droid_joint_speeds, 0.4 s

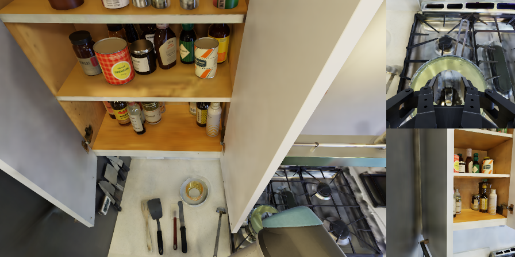R joints -258 -42 125 -189 -56 -62, 377 -447 226, 60 -11 -79, -18 -98 0, 36. Camera 143 -26 1305, 62 -10 -78, -16 -99 -1

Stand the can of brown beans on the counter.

[-0.25, -0.56, 0.48, 0.46, 0.27, -0.48, 0.10]
